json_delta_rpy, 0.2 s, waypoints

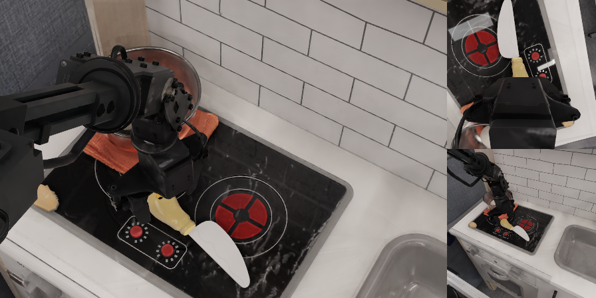R 297 69 40, 0 1 -100, -94 33 0, 46. Camera 43 -174 616, 47 32 -82, 56 -83 0

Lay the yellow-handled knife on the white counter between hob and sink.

{"arm": {"position": {"x": 1.5, "y": 0.5, "z": -5.9}, "rotation": {"roll": 0.0, "pitch": -0.2, "yaw": -0.4}, "grip": 0.81}}
